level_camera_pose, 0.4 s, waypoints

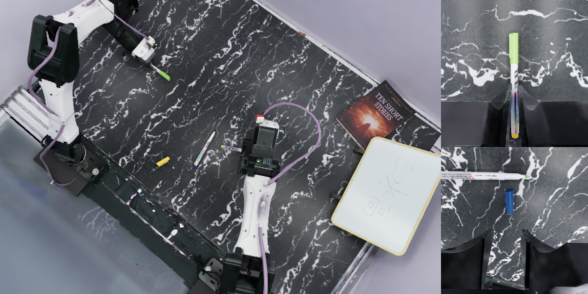R 98 1029 114, 5 96 26, 98 0 -19, 40. L -222 1081 452, 60 65 -47, -62 1 -79, 9. Camera 1101, 0 99 17, 100 0 0
R524757278505596526598500481040 L445770363560565453438501421009

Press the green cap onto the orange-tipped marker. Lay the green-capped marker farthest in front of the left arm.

R524758278505596526598501481041 L445770363560565453438500421030
